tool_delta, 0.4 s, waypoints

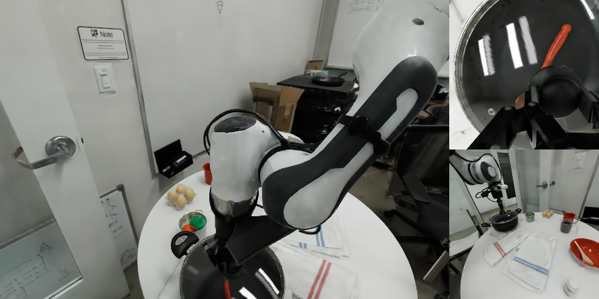R 21 460 329, 2 100 -1, -84 1 -54, 46. Camera 617, 0 45 89, 100 -1 0

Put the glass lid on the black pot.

R497504507499498500460
